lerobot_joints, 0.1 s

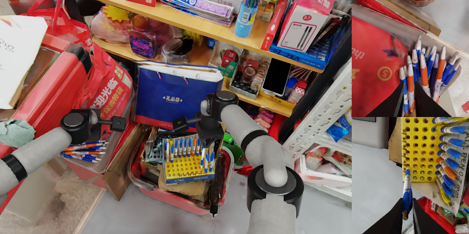R joints -69 24 -80 -51 8 7 -80, 486 -189 106, -32 4 -95, 94 16 -31, 11. L joints -49 32 -60 -85 -24 42 -69, 522 173 83, 8 7 -99, -100 -4 -9, 12. Camera 101 -82 970, 49 -1 -87, 1 -100 2
{"right_j1.pos": -69.3, "right_j2.pos": 24.2, "right_j3.pos": -80.3, "right_j4.pos": -50.8, "right_j5.pos": 8.4, "right_j6.pos": 7.0, "right_j7.pos": -80.2, "right_grip.pos": 13, "left_j1.pos": -49.3, "left_j2.pos": 31.9, "left_j3.pos": -59.6, "left_j4.pos": -85.0, "left_j5.pos": -23.7, "left_j6.pos": 42.2, "left_j7.pos": -68.7, "left_grip.pos": 14}

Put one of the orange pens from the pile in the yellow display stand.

{"right_j1.pos": -68.4, "right_j2.pos": 24.1, "right_j3.pos": -80.5, "right_j4.pos": -50.5, "right_j5.pos": 8.1, "right_j6.pos": 6.9, "right_j7.pos": -79.5, "right_grip.pos": 6, "left_j1.pos": -47.8, "left_j2.pos": 29.4, "left_j3.pos": -58.1, "left_j4.pos": -80.6, "left_j5.pos": -24.0, "left_j6.pos": 38.9, "left_j7.pos": -69.5, "left_grip.pos": 9}
